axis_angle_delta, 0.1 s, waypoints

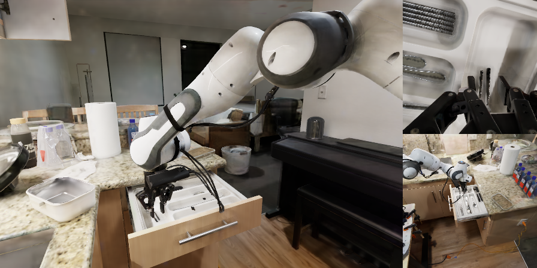R 652 314 -79, 0 1 -100, -19 98 1, 31. Camera 30 451 344, 87 -44 -22, -46 -89 -2

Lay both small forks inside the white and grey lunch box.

position: 0.0 0.5 -0.2; rotation: -0.89 -0.05 0.45 1.3; gripper: 3.1
